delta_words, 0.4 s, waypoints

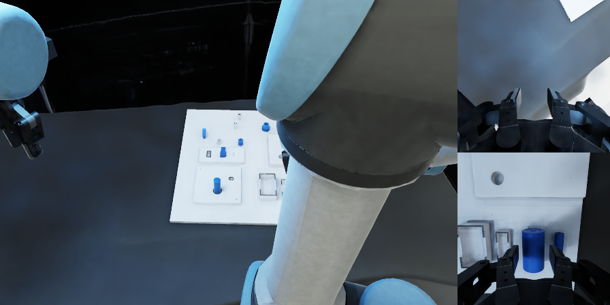R 184 672 541, 0 100 1, 100 0 -2, 41. L -317 412 406, -2 100 0, 82 2 -57, 36. Camera 723, 0 73 68, 100 0 0

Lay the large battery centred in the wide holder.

R left 2 down 5 tipaway 0 open 1 L close 1
